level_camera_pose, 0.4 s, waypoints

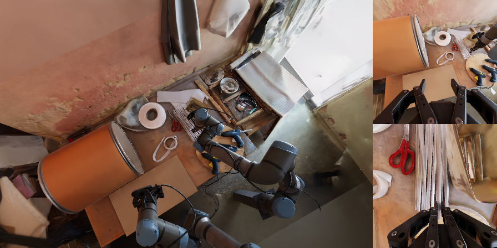R 96 1341 370, 0 100 0, 77 0 64, 11. L -182 971 -42, -16 88 45, 95 1 31, 71. Camera 1400, 0 96 29, 100 0 0
R524835343500600500577500564011 L455743240484588545595501531071

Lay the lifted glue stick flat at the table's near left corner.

R520824317500600500539500592000 L455765238507589545598502482036
